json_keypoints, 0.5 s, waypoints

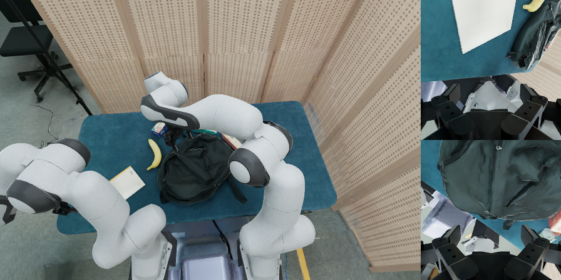R 395 98 279, -39 -29 -88, 76 -64 -12, 85. L 160 554 151, 2 -83 -56, 50 -48 73, 85. Camera -133 -24 1176, 52 0 -85, 0 -100 0
{"right": {"points": [441.0, 133.6, 383.9, 354.9, 131.9, 285.1, 434.6, 64.8, 272.6]}, "left": {"points": [157.7, 653.2, 217.7, 186.1, 528.7, 188.8, 134.2, 578.6, 112.7]}}

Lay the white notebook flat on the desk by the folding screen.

{"done": true}
